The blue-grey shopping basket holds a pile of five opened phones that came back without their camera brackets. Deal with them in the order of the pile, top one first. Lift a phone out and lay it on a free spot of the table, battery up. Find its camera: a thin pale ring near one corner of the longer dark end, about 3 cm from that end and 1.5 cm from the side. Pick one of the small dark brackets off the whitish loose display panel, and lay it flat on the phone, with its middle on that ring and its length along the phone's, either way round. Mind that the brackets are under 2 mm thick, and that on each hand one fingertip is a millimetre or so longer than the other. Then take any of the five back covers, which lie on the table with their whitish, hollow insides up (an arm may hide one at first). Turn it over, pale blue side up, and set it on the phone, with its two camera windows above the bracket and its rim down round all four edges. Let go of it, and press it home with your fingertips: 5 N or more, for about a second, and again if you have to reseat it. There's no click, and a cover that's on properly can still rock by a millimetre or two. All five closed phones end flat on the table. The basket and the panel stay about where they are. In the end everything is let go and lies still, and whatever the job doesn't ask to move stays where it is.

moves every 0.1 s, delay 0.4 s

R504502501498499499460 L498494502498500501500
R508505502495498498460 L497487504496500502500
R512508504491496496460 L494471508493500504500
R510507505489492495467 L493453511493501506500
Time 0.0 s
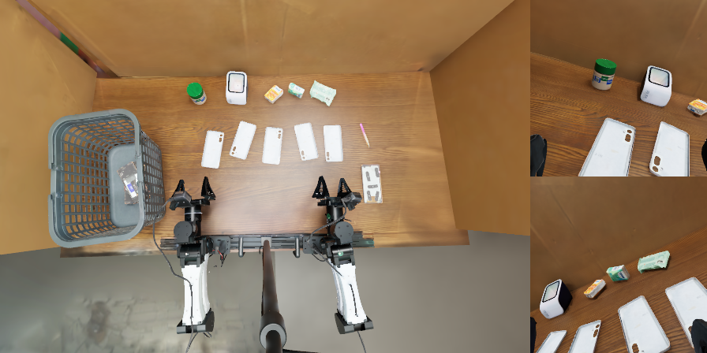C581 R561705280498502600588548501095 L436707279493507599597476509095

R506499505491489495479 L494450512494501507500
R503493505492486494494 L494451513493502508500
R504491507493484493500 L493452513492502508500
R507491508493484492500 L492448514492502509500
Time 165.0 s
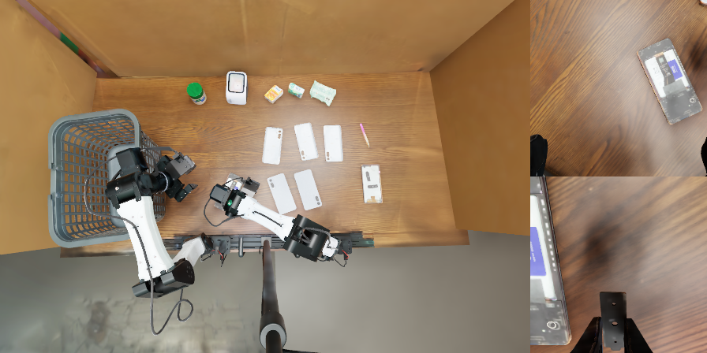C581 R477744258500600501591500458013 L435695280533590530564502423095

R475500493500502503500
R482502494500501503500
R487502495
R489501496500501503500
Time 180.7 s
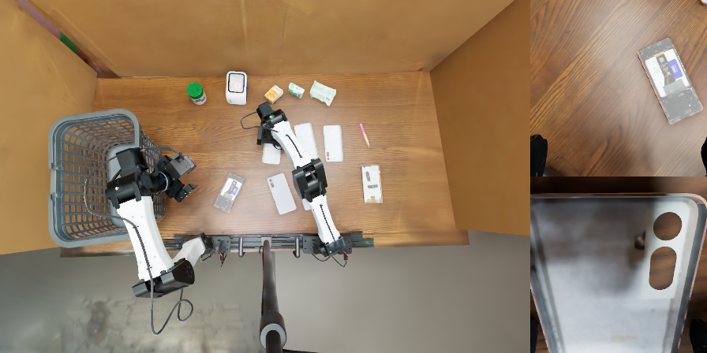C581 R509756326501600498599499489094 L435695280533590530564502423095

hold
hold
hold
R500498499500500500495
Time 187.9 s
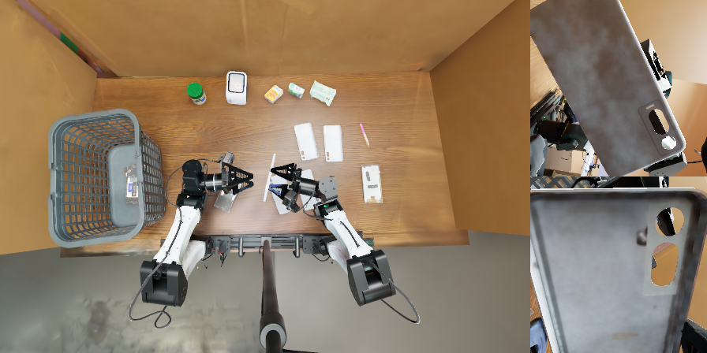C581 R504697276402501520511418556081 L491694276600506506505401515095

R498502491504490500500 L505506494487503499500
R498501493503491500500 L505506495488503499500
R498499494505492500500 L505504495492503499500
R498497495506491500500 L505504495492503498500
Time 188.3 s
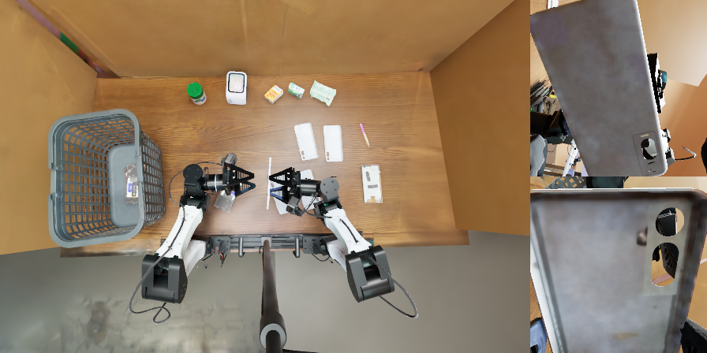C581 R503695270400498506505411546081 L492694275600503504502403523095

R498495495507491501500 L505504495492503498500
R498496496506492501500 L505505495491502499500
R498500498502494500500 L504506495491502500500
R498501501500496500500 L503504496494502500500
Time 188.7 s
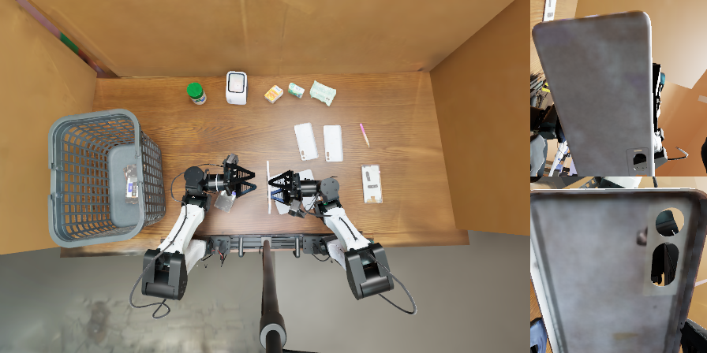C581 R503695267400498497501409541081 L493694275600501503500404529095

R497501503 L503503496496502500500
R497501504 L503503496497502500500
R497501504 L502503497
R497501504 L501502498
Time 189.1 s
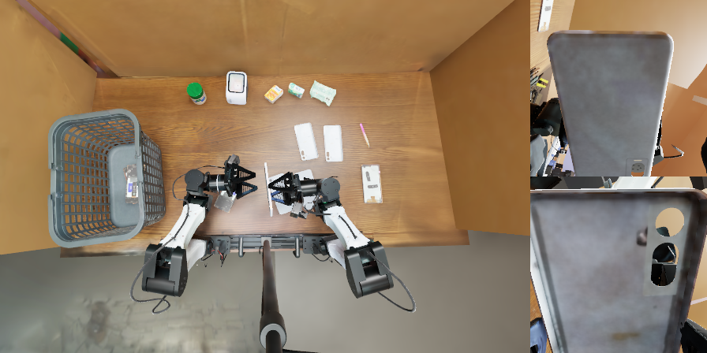C581 R503694265401497490500406534081 L493694275600500502499406534095

R498501503
R499500501
hold
hold
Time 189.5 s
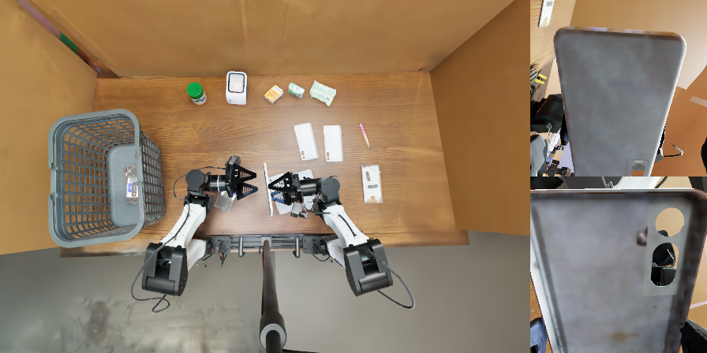C581 R503694265401497489499406533081 L494695274600500501500407537095

hold
L506500499501499500500
L512500499
L515500500
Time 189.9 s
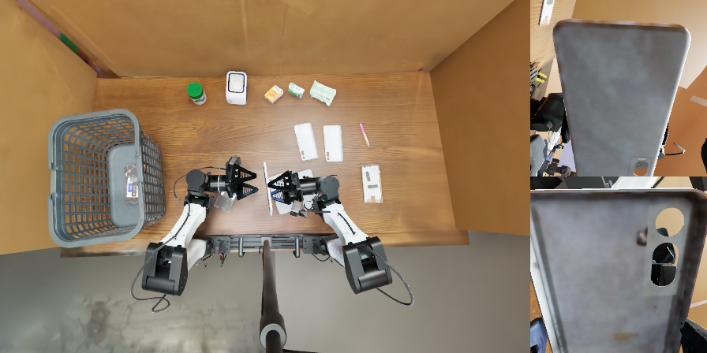C581 R503694266401497489499406535081 L494695274600500501500407537095

L513500504502496501500
L510500506502495501500
L506499507503494500500
L505497507504494500500
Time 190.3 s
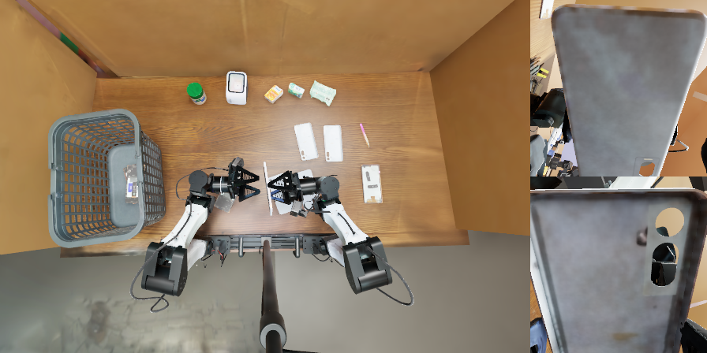C581 R503694266401497489499406535081 L497695272600500497501407536095

L506498506503495500500
L508499505503495500500
L508499505503496500500
L505499506503496500500
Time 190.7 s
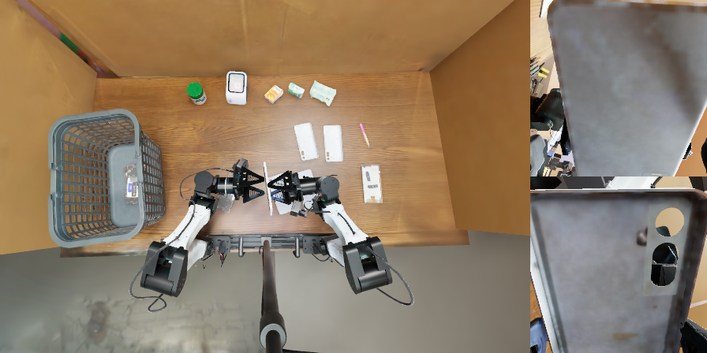C581 R503694266401497489499406535081 L500696271600501498501407537095

L502499507503496500500
L500498507503496500500
L500498506503496500500
L500498506503496500500
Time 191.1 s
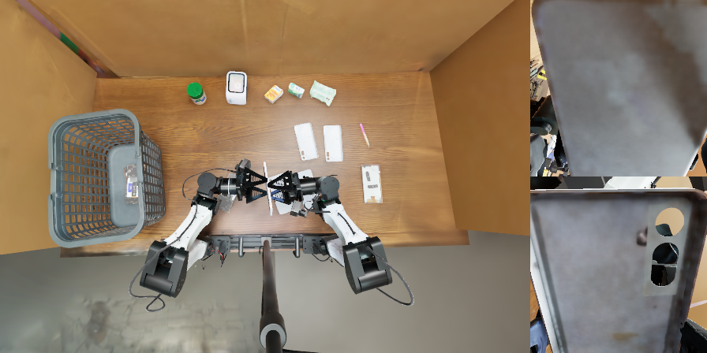C581 R503694266401497489499406535081 L503696271600501499501407536095

L500498506503497500500
L500498504502497500500
L500498503
L500498502
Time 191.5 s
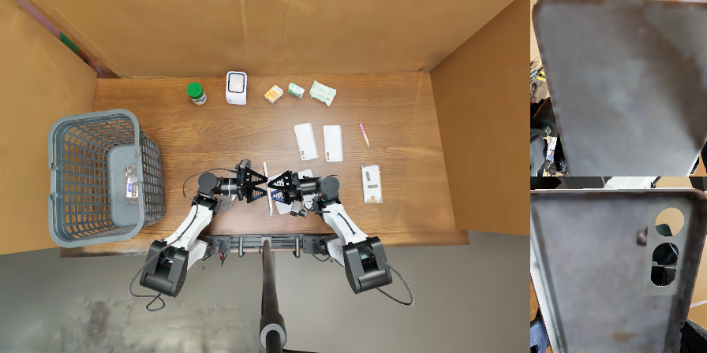C581 R503694266401497489499406535081 L503696271600501500501407536095

L500498501
hold
L500498499
L500498499
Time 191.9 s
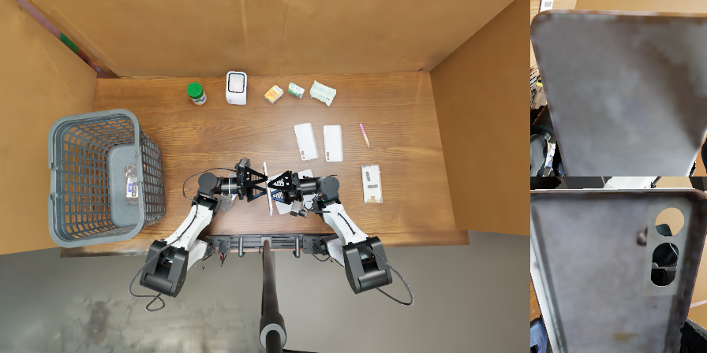C581 R503694266401497489499406535081 L503696273600501502500406535095

L500498499
hold
hold
hold
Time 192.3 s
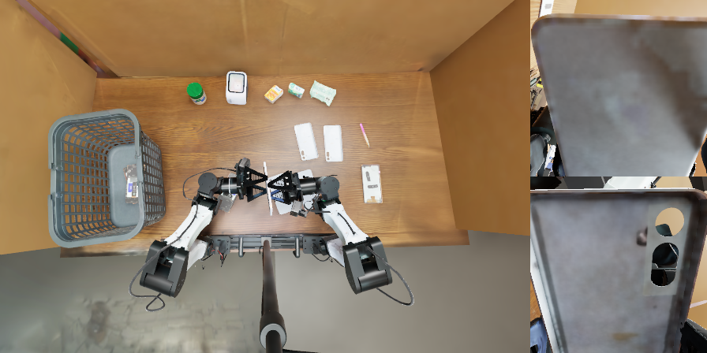C581 R503694266401497489499406535081 L503696273600501503500406535095

L500499500500501500495
L500499500500501500495
L500499500501500500492
L500499501501500500492
L500499501501500500492
L500499501500500500492
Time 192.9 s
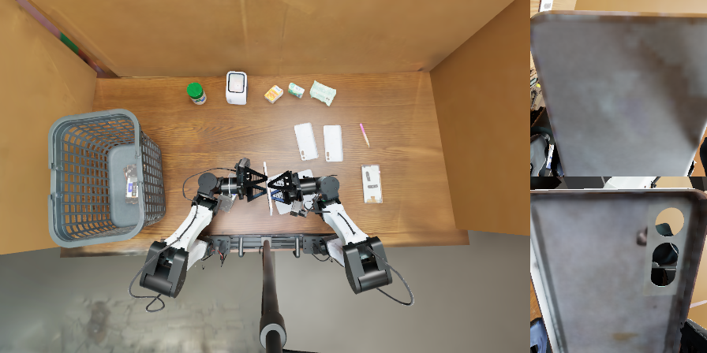C581 R503694266401497489499406535081 L503696273600501503500406535092

L500500501500500500492
L500500501500500500495
L500500501500500500495
L500500501500500500506
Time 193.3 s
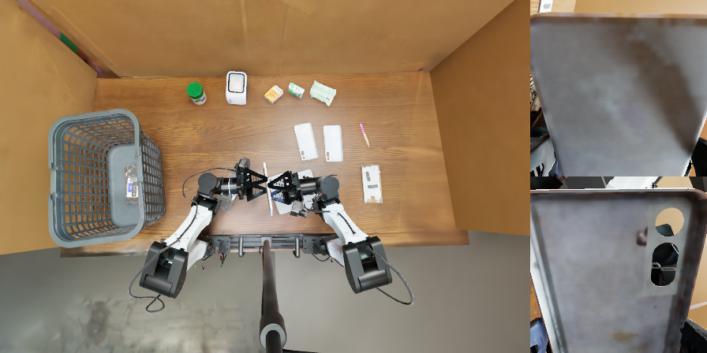C581 R503694265401497488499406535081 L503696273600501503500406534082

hold
hold
hold
R500500501500501500514
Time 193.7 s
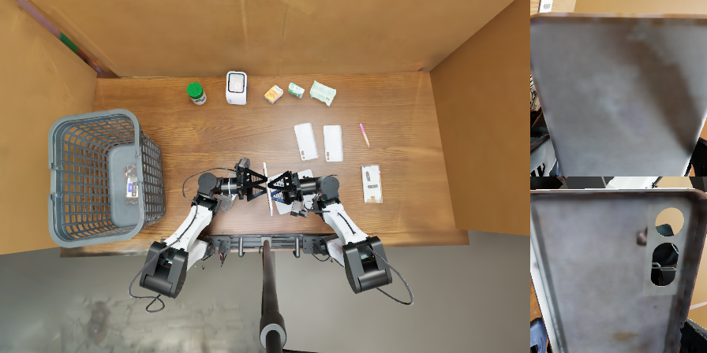C581 R503694265401497488499406535081 L503696273600501503500406534081

R500500500500501500514
R500500500500501500508
R500500501
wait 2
R503500501
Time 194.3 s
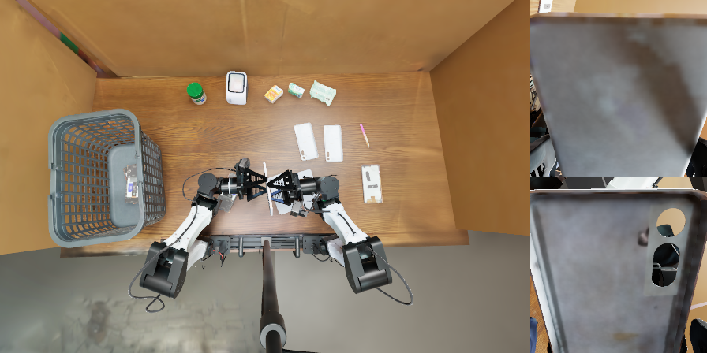C581 R503694265401497488499406535094 L503696273600501503500406534081

R507500501499503500500
R517501502499506500500 L497500500
R526504503498509499500 L494500499
R531510503493512498500 L486501498501500501500
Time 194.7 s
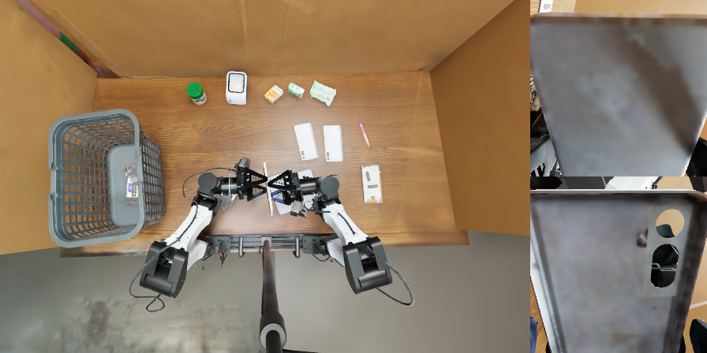C581 R503694265401497489499406534094 L503696273600501503500406534081

R532514500490513498500 L479503497
R531518500487514498500 L478502495506500503500
R530521500485515498500 L479504492508500505500
R529522501484515498500 L483503493514500506500
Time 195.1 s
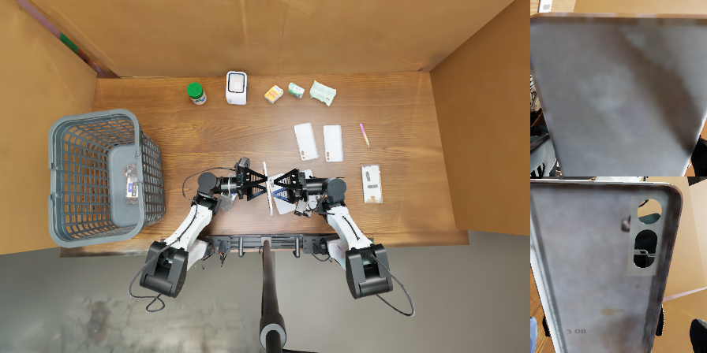C581 R509692268400497498502406533094 L502696273600501503500406535081

R529522502485516497500 L486499496520500506500
R529522504486516497500 L488500497522500508500
R528519506490516496500 L488503498523499509500
R528516508492516496500 L488505501525499512500
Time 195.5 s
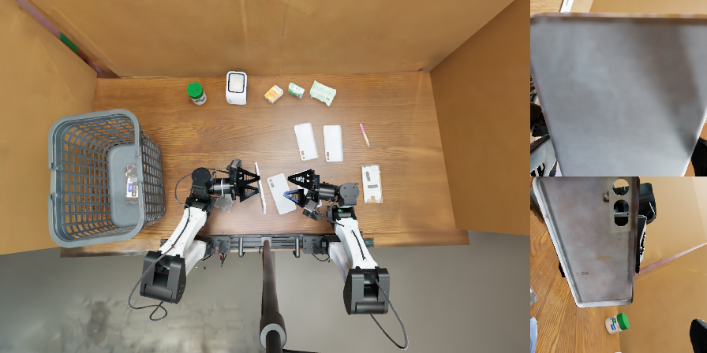C581 R519696270401500517508412547094 L495700273600508506505409541081

R529512509493516495500 L486508504524498514500
R530509510492515495500 L485509505524498516500
R530509511492515495500 L485510506524499518500
R531510512493514494495 L485512505521500519500
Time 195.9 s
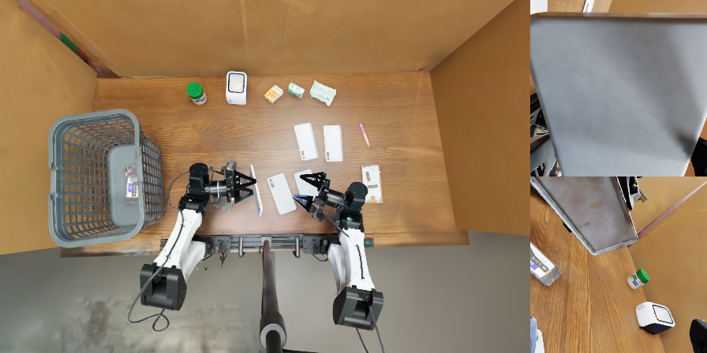C581 R529704271407509536518427566094 L492703271598517507513407535081

R531513511490514495495 L484513506519501520500
R532514511489514495492 L483515506517501520500
R532514511488515495492 L483516506515502521500
R532514511487515495492 L483518505512503522500
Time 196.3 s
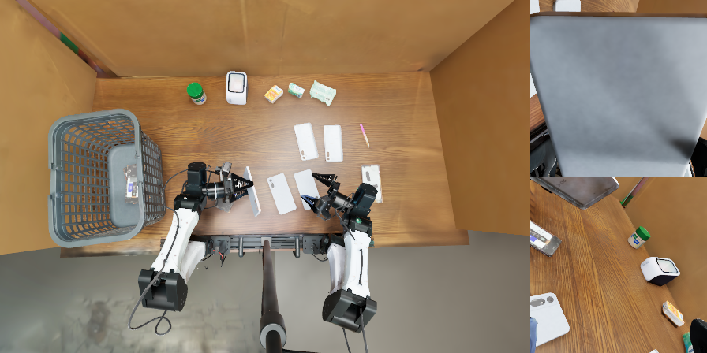C581 R539708273416520551529439573093 L487708271594532511529407524081

R532515510485515496492 L482519505510504522500
R533516509483515497492 L482520505508505523500
R534517509482516497492 L482520504507506523500
R534517509482516497492 L482519504506507523500
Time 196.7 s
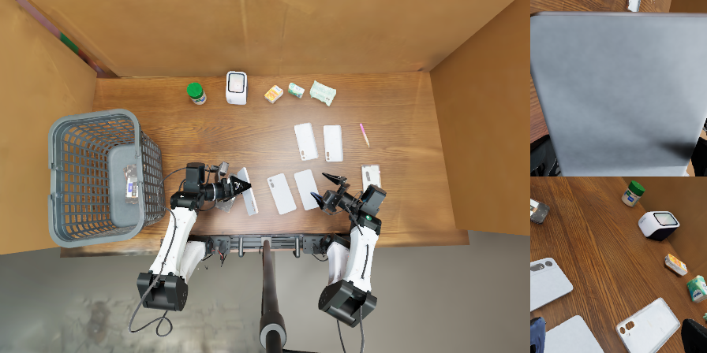C581 R550714276427534560540450577082 L483712271586549514547413513081

R534517509481517498492 L483519503506508523500
R533518508480517499492 L485519502505509523500
R533519508479518499492 L484518501504510523500
R534519507479518499492 L484518501503510522500
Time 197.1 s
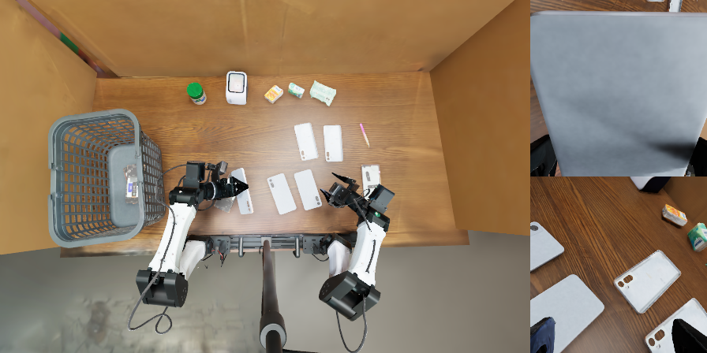C581 R560719278440548564550461577070 L478717272574566513566425506081

R535519507479518499492 L484518501503511522500
R535519506480518499492 L484517501502512522500
R535519506480518498492 L484516500502512522500
R534519506480518498492 L484515501502512521500
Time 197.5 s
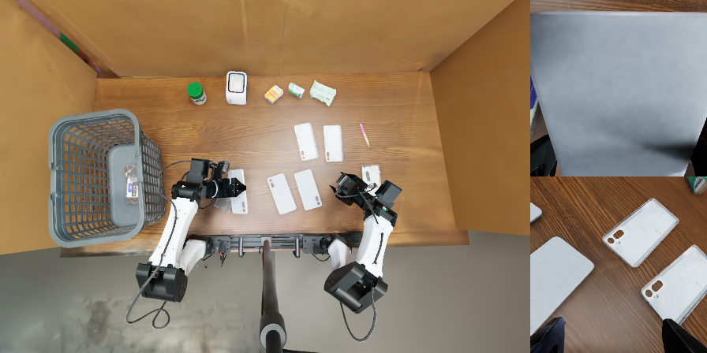C581 R571724281453564561561473574058 L474723272558581509581442497081

R535520506480518498492 L484515500502513521500
R534520505480518497492 L483515500501513521500
R534520505480518497492 L483514501501514521500
R534520505480518496492 L484515501502514520500
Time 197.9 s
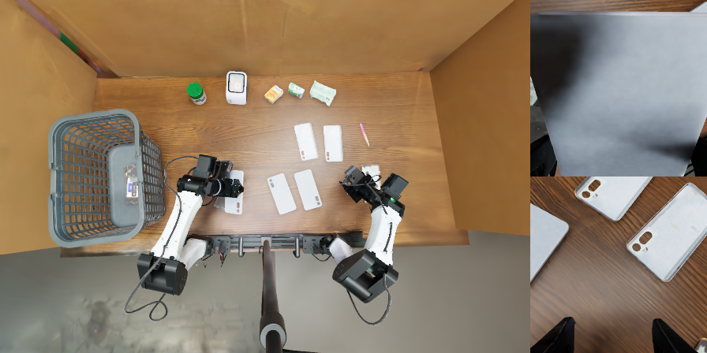C581 R581730283466577553572485568046 L470727272541591504590460486081

R534521505480518496492 L484516501502515520500
R534523504480519496492 L485520500501513518500
R533524504481519496494 L486524500501511516500
R530523504482519496500 L489526500501507511500
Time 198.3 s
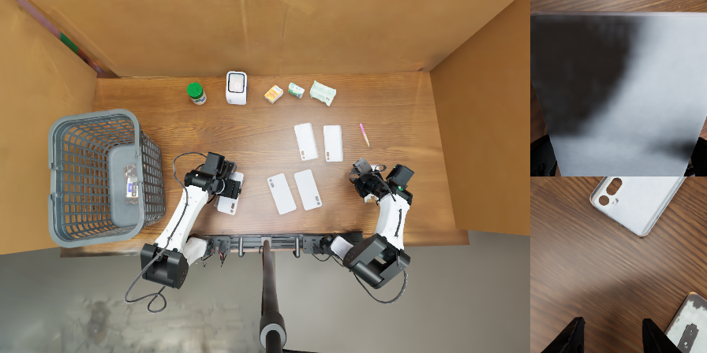C581 R593735285478589541582494557034 L467732272523597499594478473081

R525521504484517497500 L490527495499504508500
R520518503487515498500 L491527489497502506500
R512513502491510499500 L493520489497502505500
R509512502493508499500 L494517489497501504500
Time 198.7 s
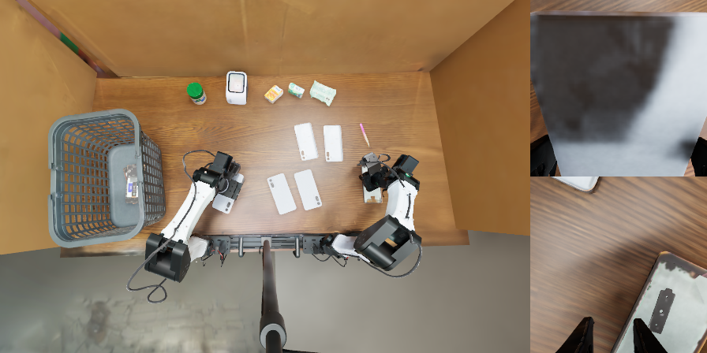C581 R604741286489596525591500542024 L464737274508600500591492460081

R508512503493507500500 L495517490498501503500
R507513503493507500500 L495518489497501503500
R505513502494507501500 L495517488497501503500
R504511502494506501500 L495516489497500503500
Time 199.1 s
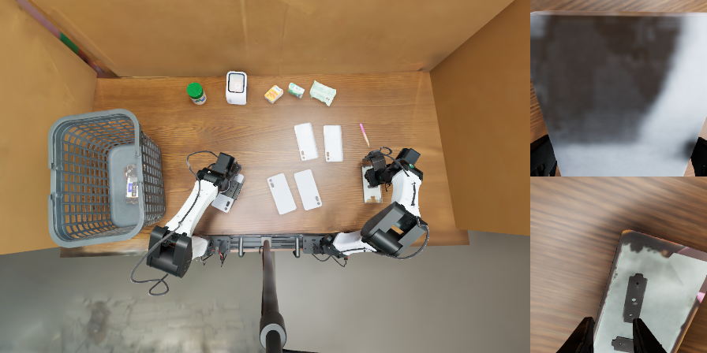C581 R611745287496599514595500530024 L463742275505600500591496458081

R505511503495506501500 L495515489497500503500
R505512503495506500500 L495516489497500503500
R503511502495505501500 L495514489497500503500
R500509501496503502500 L495512488497500503500
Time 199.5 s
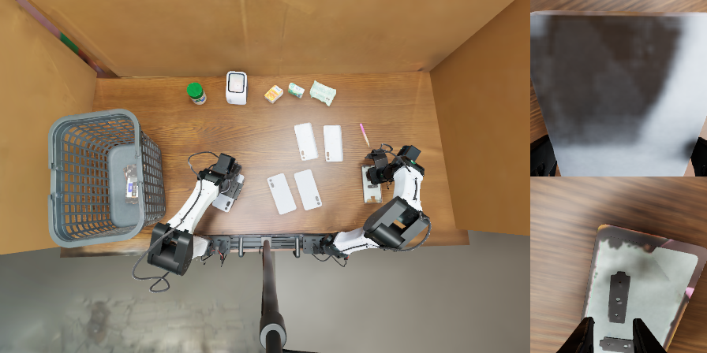C581 R614747288498600508597500524024 L463745275505600501590496458081

R498508502498502502500 L495510489497500503500
R497507502 L495509489497500502500
R497508501 L496509489497500502500
R496508501 L496509489498500502500
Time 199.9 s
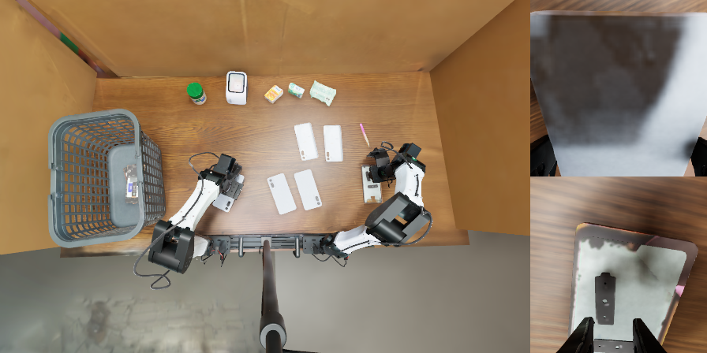C581 R617749288499600504598500519024 L463747275505600500590496458081

R496506501 L496507492
R497503501 L498503496
R498501502 L499501499
R499501502
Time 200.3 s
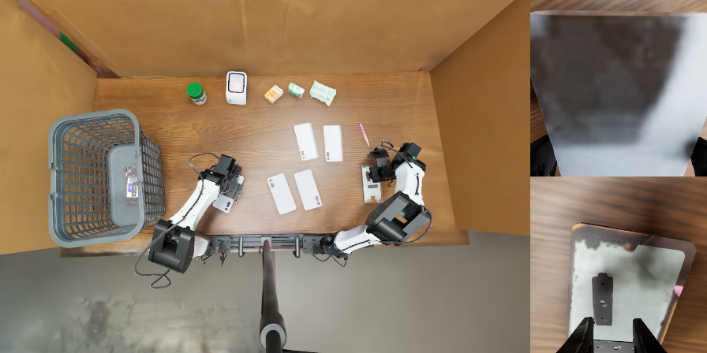C581 R617749288499600503598500518024 L463748274504600499590496458081

hold
hold
hold
hold
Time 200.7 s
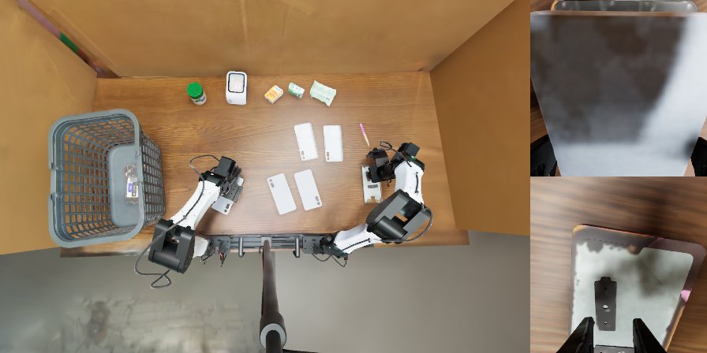C581 R616750288498600502598501518024 L462749272503600498590497457081

hold
hold
hold
L500502501499500500509
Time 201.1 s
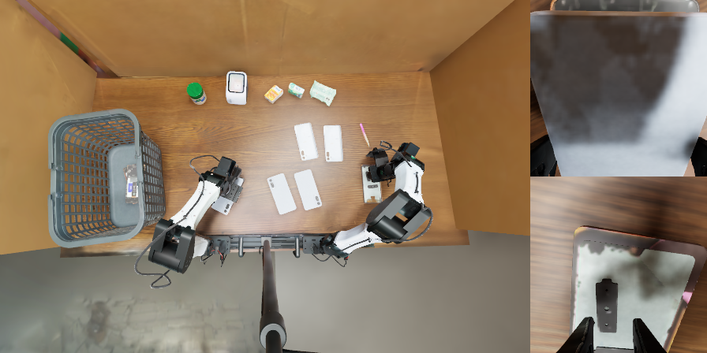C581 R616751288498600502598502518024 L462750272503600498590497457081

L501505501
L501507502
L501509501
L501507500
L502505500
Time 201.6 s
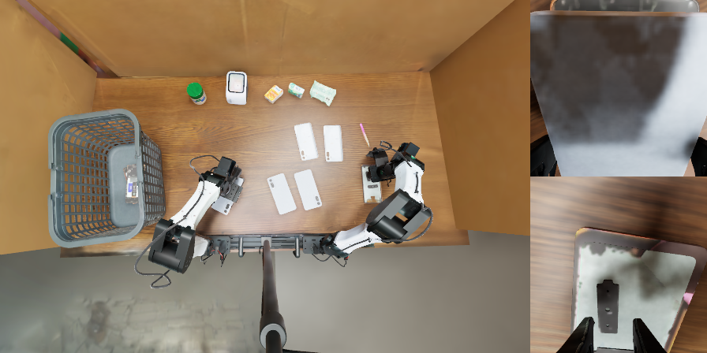C581 R616751288498600502598502518024 L462750272503600498590497457081

L503503501499500499500
L503502502500500498500
L504502503
L504502502500500497500
